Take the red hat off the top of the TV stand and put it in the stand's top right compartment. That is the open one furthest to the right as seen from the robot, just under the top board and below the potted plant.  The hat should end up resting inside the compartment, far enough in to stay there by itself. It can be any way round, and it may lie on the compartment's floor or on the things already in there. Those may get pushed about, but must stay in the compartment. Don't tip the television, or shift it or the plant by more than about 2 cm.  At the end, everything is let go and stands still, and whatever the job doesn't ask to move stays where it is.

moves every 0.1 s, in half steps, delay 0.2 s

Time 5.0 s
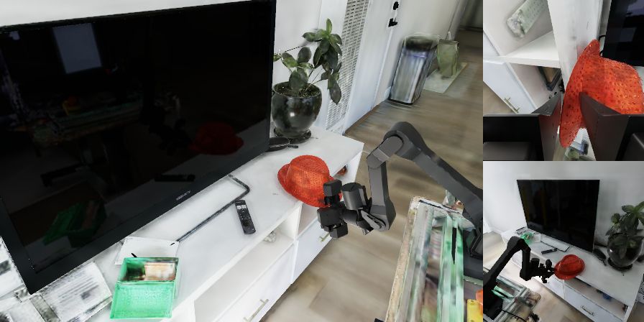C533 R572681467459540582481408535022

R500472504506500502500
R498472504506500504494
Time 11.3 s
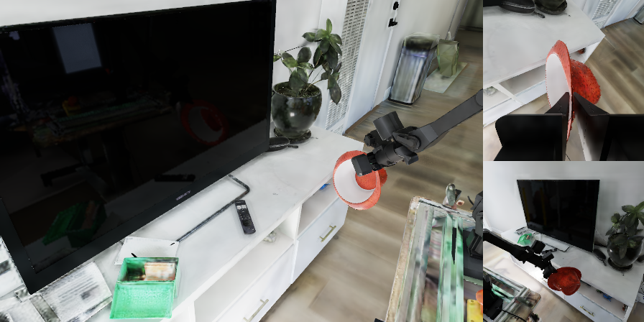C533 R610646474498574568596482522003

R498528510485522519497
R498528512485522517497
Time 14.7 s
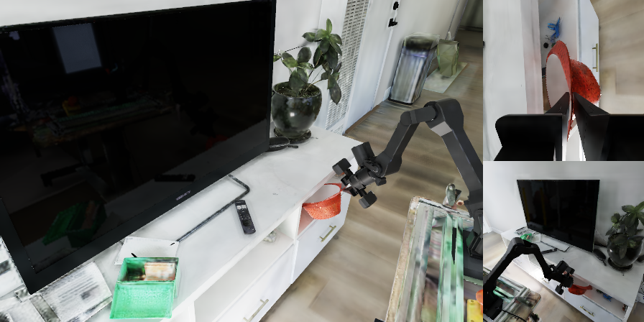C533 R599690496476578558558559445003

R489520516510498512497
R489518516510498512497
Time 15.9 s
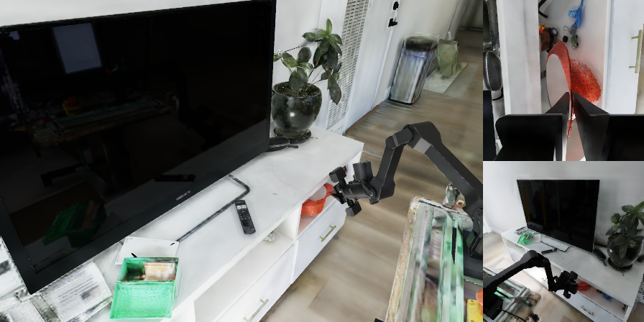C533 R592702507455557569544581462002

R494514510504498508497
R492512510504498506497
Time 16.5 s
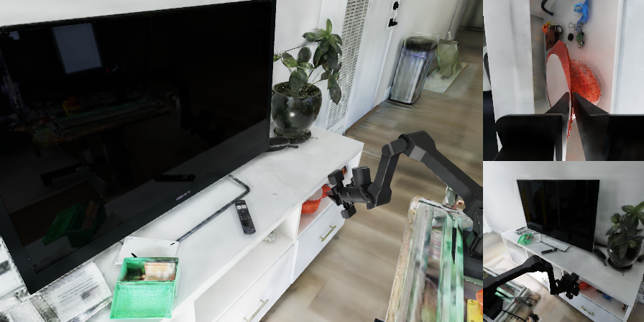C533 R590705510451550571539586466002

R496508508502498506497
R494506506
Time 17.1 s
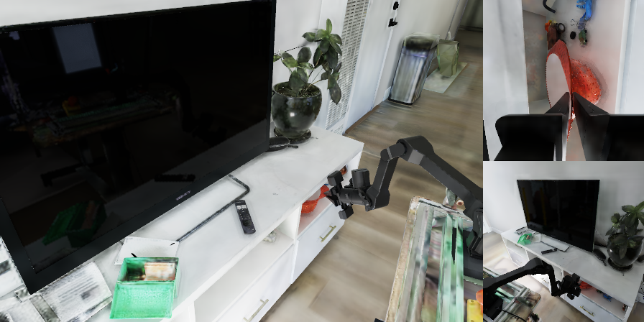C533 R589707512448547571536588469002

R496508504502500504497
R496508506
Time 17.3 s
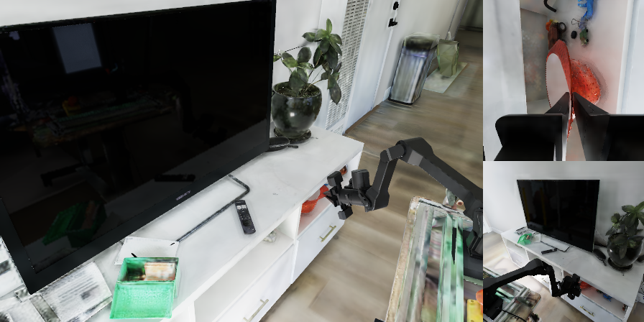C533 R589708513447546571535589470002

R496508504502498504497
R496506504
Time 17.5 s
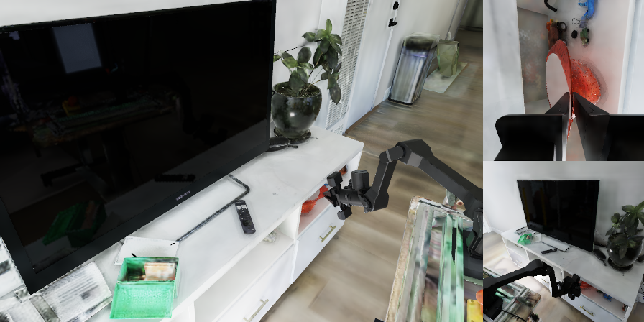C533 R588708513446544572534589470002

R496506502502498504497
R498506504
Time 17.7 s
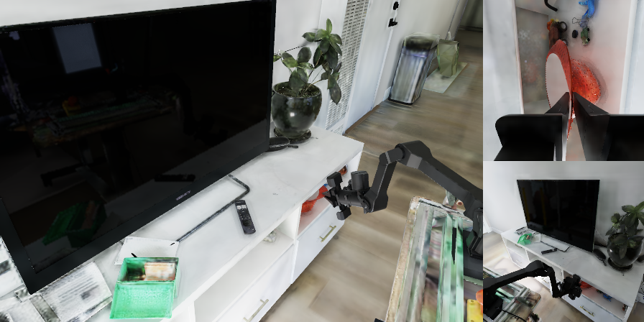C533 R588709514445543572533590471002

R498504500
hold
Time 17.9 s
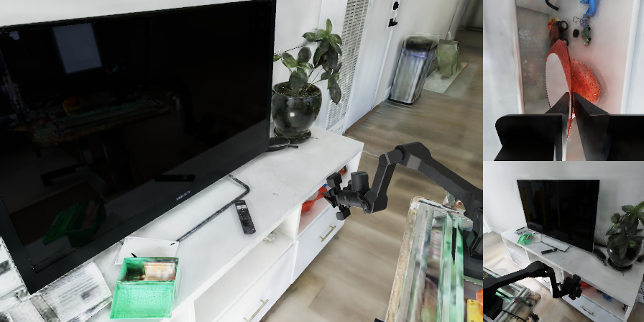C533 R588709514445542572532590472002

R498504496
hold
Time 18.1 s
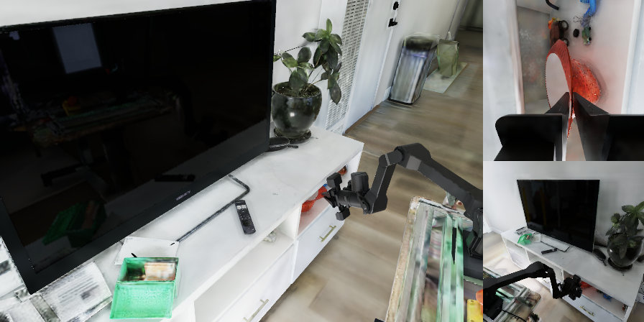C533 R588709514445542572532590472002

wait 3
R502502500500500500535
R502500500500500500535
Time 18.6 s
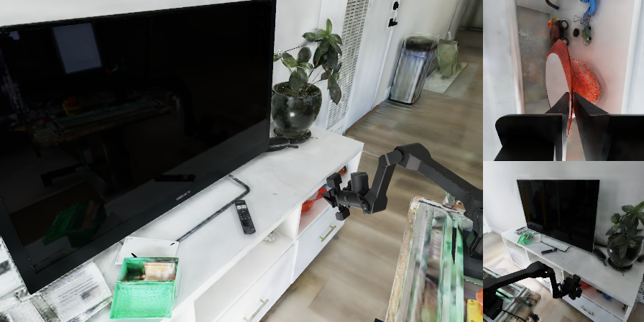C533 R588709514445542572532590472002

R500500500500500500528
R500500500500500500506
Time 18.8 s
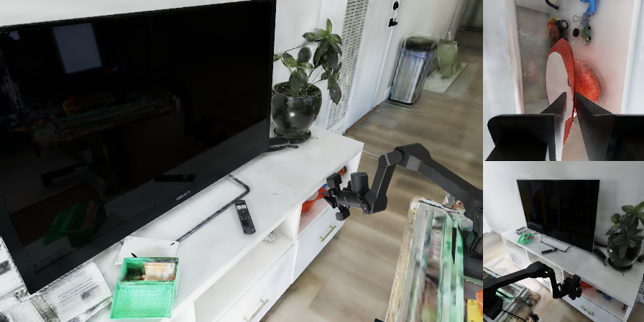C533 R588710514444542572532590472031

hold
hold
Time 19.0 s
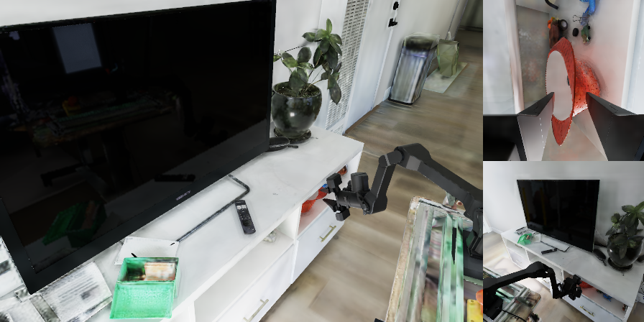C533 R588710514444542572532590472038

hold
hold
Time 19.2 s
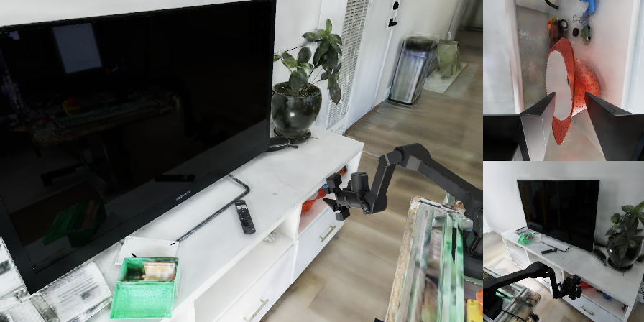C533 R588710514444542572532590472036

hold
R508502492496500498500
R515502481494502494500
R519504475492504494500
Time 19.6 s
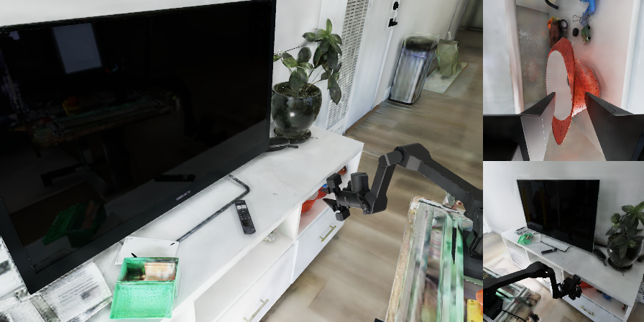C533 R588710513445543571532590471036

R515504475492502494500
R510502488
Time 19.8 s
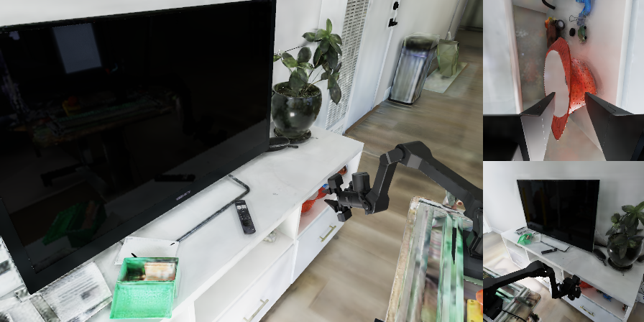C533 R590710511446546571534589468036

R512496488494504494500
R515488483490506492500
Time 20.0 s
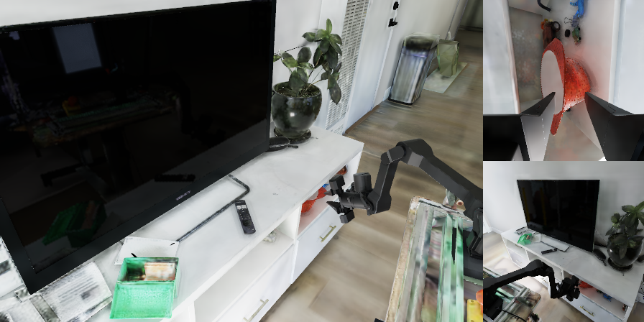C533 R591710509447548570535587466036

R519486481488508490500
R517488479486506490500
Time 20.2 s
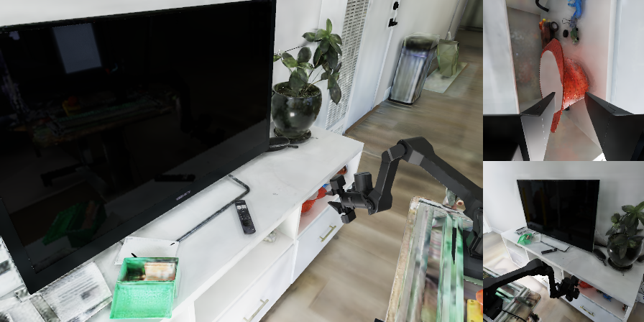C533 R593709508450552570536585463036

R513484484488506492500
R512478486490506492500
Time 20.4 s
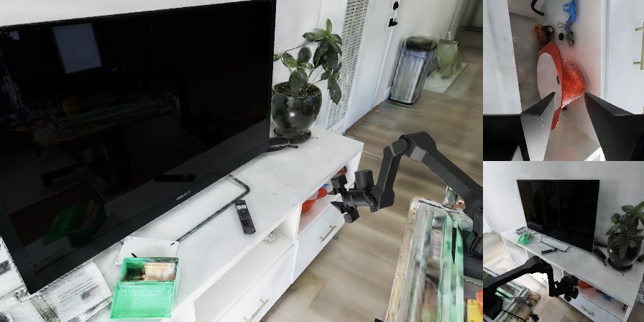C533 R594707506453556568538582458036

R510476486490506492500
R512478488490506494500
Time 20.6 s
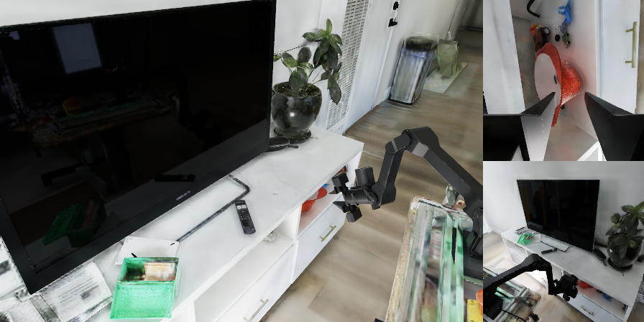C533 R595705504456560567540580455036

R508486494494504496500
R504496498
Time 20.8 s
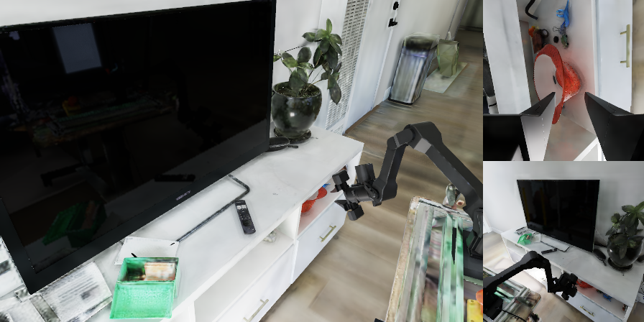C533 R596703503458563566541578452036

hold
hold
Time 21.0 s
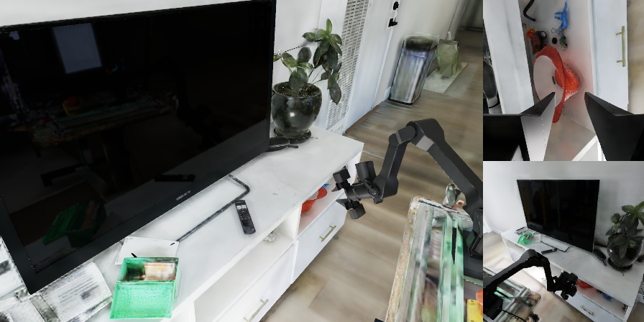C533 R596702503460564565541576450036

hold
hold
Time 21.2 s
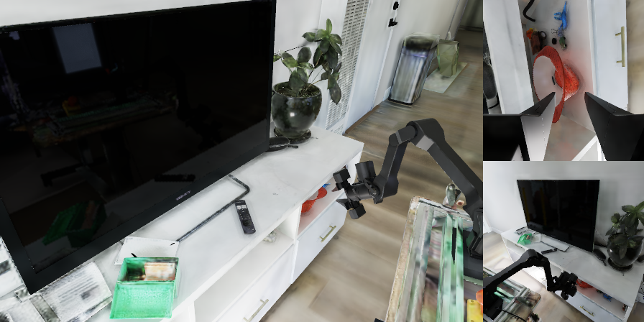C533 R596702503460564565541576450036

hold
hold
